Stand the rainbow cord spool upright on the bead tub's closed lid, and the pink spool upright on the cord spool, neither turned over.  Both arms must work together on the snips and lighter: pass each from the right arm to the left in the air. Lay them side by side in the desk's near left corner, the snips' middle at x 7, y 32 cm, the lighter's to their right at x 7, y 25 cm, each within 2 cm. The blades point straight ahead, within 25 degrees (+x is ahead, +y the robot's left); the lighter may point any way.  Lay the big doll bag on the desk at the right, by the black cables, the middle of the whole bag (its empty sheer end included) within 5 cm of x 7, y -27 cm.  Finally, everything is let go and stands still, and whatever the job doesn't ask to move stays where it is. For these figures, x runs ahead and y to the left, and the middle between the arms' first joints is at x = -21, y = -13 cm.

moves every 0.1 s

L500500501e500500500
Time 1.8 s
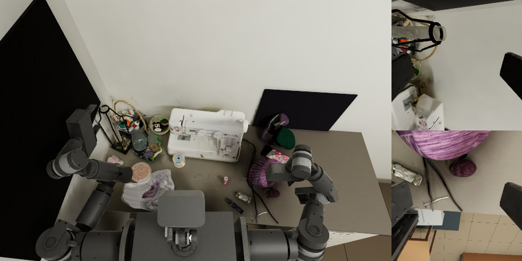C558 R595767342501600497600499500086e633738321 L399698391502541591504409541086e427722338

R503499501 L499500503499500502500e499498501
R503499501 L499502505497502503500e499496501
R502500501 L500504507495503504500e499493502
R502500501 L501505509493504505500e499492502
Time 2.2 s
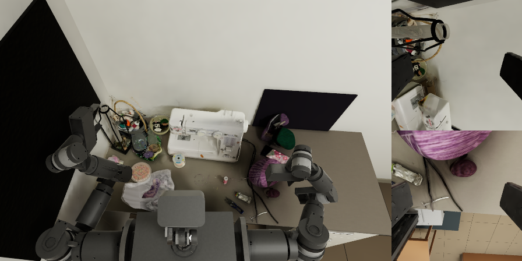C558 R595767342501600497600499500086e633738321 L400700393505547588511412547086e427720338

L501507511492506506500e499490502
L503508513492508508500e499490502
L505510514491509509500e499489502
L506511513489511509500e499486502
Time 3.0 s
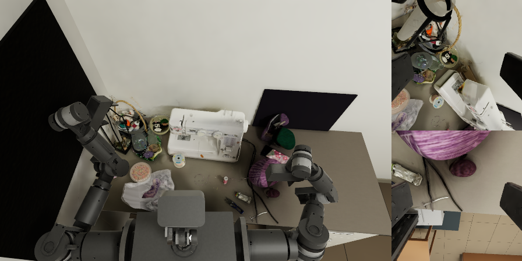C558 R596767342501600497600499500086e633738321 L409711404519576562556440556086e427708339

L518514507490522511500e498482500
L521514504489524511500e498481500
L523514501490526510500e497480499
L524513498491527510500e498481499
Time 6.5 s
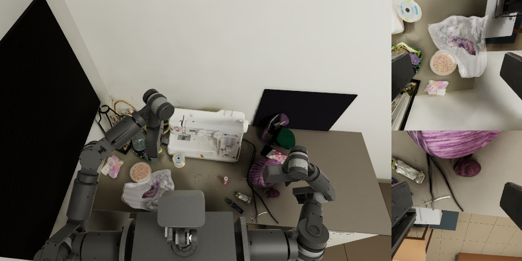C558 R591769341502600496600498508081e629739323 L460731363494598484494483402083e417670331

R458515490496480499485e478500516 L522526502507506491491
R449518487495475499479e469501519 L528534502508508488489
R443520485495473499482 L534540503509509486491
R441523485495474499477 L536542502510509485488
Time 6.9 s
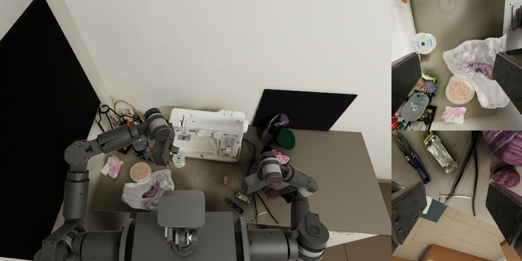C558 R571775335506599491591499541058e617741330 L471744364509599495482497402070e407670334

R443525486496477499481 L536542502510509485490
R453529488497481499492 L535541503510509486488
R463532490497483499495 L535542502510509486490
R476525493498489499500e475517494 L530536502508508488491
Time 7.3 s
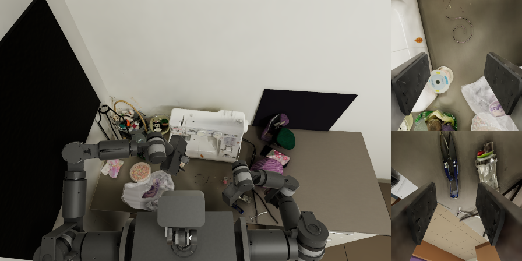C558 R549789330511599488573500568037e599746333 L488764365533594509469520407051e400677338

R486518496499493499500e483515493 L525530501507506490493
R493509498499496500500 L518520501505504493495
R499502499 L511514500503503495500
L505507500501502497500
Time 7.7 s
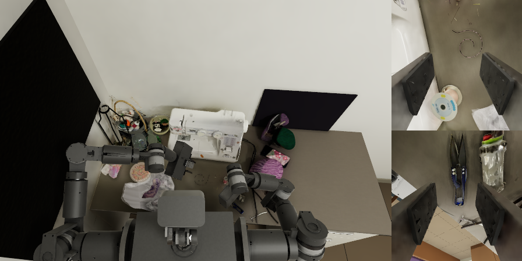C558 R547793329512598487570501572037e595749331 L495772366543589513466529410044e400682340

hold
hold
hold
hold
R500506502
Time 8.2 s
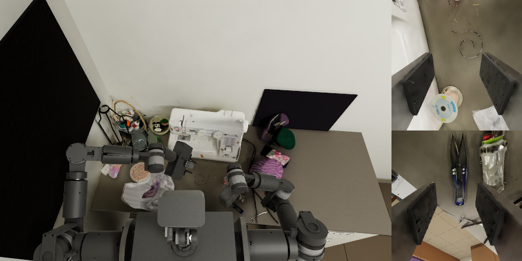C558 R547793329512598487570501572037e595750331 L495772366544589512466529411044e400682341

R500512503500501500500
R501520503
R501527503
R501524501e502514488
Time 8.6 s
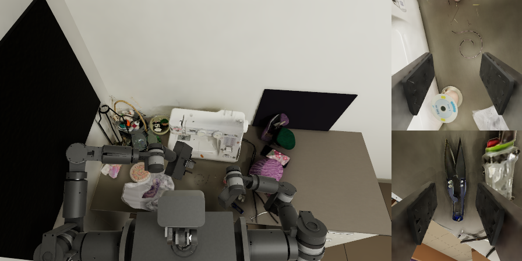C558 R547802331511599487570501571037e597753328 L495772366544589512466529411044e400682341

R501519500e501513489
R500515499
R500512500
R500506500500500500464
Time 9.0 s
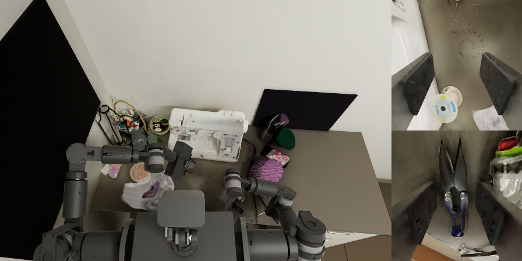C558 R547808331511599487571501571027e598756325 L495772366544589512466529411044e400682341

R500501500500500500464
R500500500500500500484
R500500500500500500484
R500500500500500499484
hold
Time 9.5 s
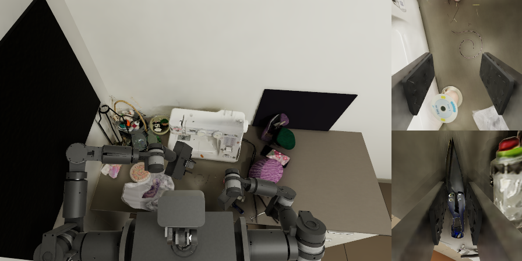C558 R547808331512598487570501571017e598756326 L495772366544589512466529411044e400682341

hold
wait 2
R501492500
R500484500
R498473503499502502490
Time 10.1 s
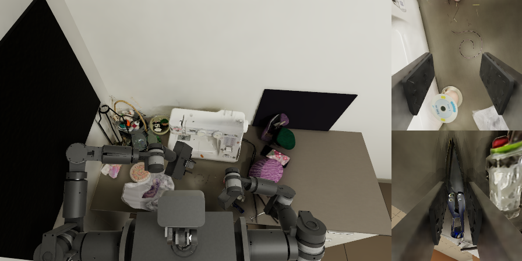C558 R547803331511598487571501570017e598755327 L495772366544589512466529411044e400682341

R497464505497503505490
R493464508490507513490
R490467510484512520490
R490467512482514521490
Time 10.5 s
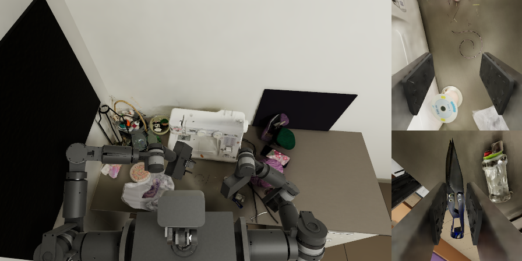C558 R544788334487594469576529558017e601751329 L495772366544589512466529411044e400682341

R490468513482514521490e510502498
R489468513482514522490e507505496
R489469512482514522490
R490468513482514521490
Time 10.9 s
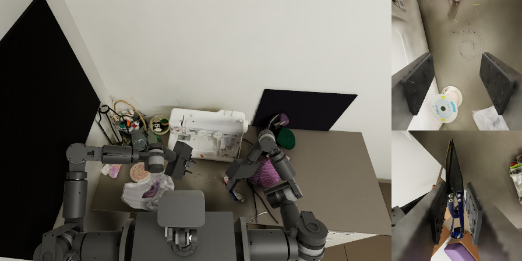C558 R539774340451573452570566528017e605752328 L495772366544589512466529411044e400682341

R490467513482514522490
R489467512482514522490
R489466512482513521490
R489465512482513522490
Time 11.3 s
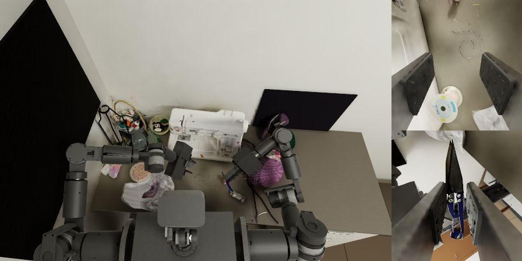C558 R534759346421537450546589494017e607756324 L495772366544589512466529411044e400682341

R489464512482514522490
R489464512482514521490
R490465512482513522490
R491470510484512519490
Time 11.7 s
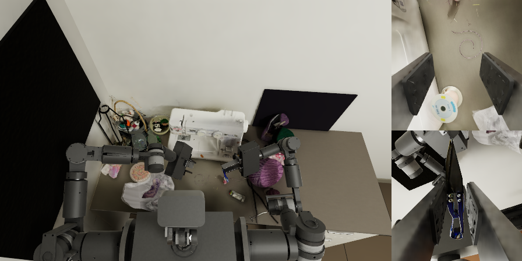C558 R530745351407501462515593465017e607764317 L495772366544589512466529411044e400682341

R492474508486510516490
R495482505490507512490
R497488503494505508490
R498494502497502504490
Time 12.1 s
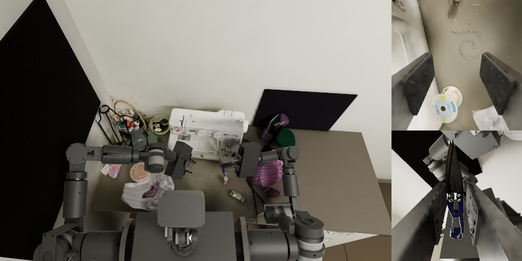C558 R528736353406478475493586450017e604770309 L495772366544589512466529411044e400682341

hold
hold
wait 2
L501500500e502499499
L504500501501501499500e503498499
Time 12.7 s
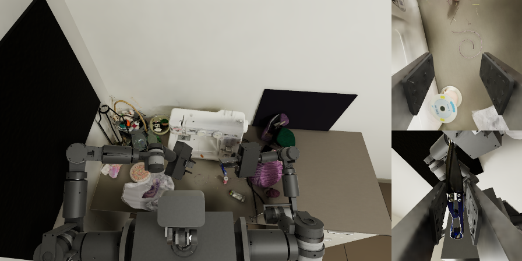C558 R527736353406477475492586450017e604771308 L495773366544589512466529410044e400682340

L507500501502502497500e503498499
L511499501503502496500e503497499
L514499502504503495500e504497499
L516498502504505494500e505496498
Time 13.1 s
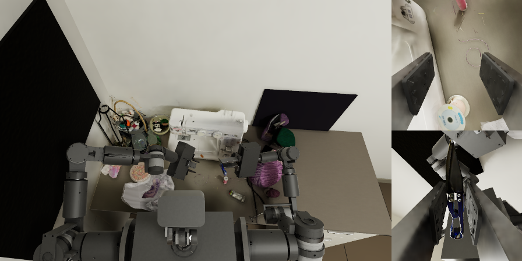C558 R527736353406477475492586450017e604771308 L501772367551585514465536413044e401681340

L517497501504505493500e505495498
L519496500505505491500e505495498
L519496499505506490500e506494497
L519494498505507490500e507494497
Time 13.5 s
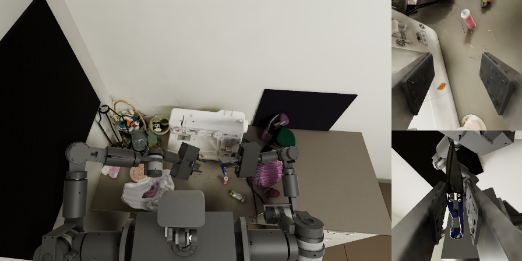C558 R527736353406477475492586450017e604771308 L508771367562577515463545419044e403679339

L519492497506507490500e507494497
L518490496506507489500e507494497
L516488494506509488500e507494497
L514486492505508488500e505496498
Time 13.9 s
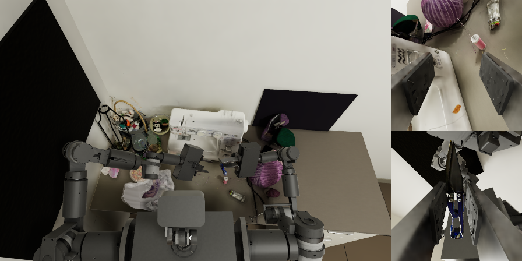C558 R527736353406477475492586450017e604771308 L516766364577562513463560429044e407676338

L512485490504507488500e506495497
L509483490504507488500e507494496
L506482489505508488500e507494496
L504480489505508487500e507495496
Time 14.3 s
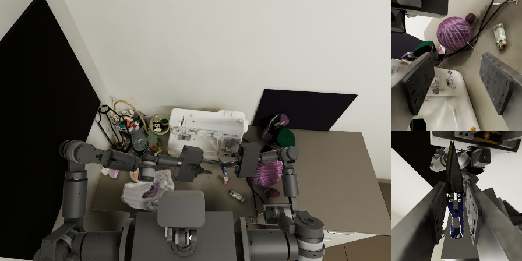C558 R527736353406477475492586450017e604771308 L520758359589545507468571437044e409674336

L501479489504507488500e507495496
L498478488503506488500e507494496
L496477489503506488500e506495496
L495477490503506489500e506496497
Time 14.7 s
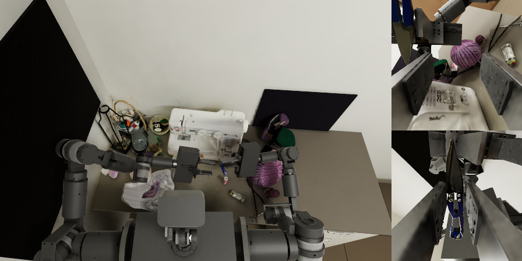C558 R527736353406477475492586450017e604771308 L519748354596528500477579444044e412672335

L493476490503505489500e505496497
L492477491502504490500e505496497
L491478493502503491500e505496497
L491480493502503491500e504497498
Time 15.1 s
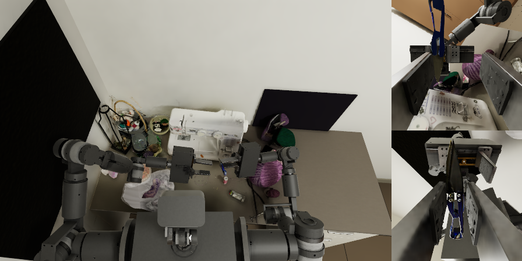C558 R527736353406477475492586450017e604771308 L515739350599513495486584448044e414670334

L492482494501503492500e504498498
L492484496501502494500e503497498
L493487497501501495500e502497498
L495491498501501496500e502499499
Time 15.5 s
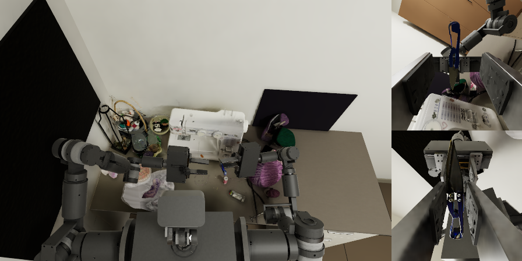C558 R527736353406477475492586450017e604771308 L512732349600504492492586449044e415669333

L497495499e501499499
L499498500e500499499
hold
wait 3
R494500501
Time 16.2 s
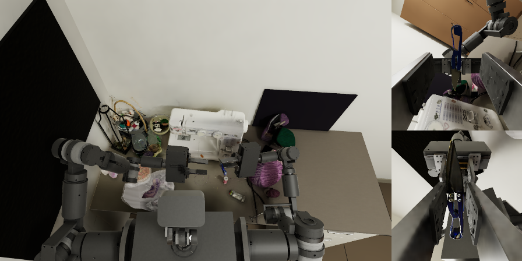C558 R527736353406477475492586449017e603771308 L512732348600503491493586450044e415669333

R487500501
R480500502
R476500503 Le489503505
R475499503 Le486503505
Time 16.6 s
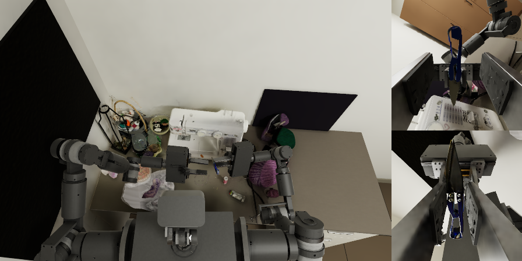C558 R518735354406476475492586449017e599771310 L512731348600503491493586450044e413669333

R475499503
R479500502
R484500502
R492500501 L500500500500500500460
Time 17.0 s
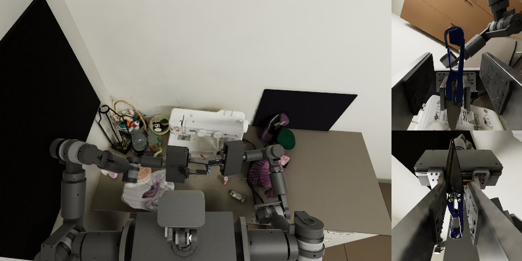C558 R510735355406476475492586449017e594771311 L512731348600503491493586450032e412669334

R498500500 L500500499500500500460e492502503
L500500500500500500480e493502503
L500500500500500500484
L500500499500500500484
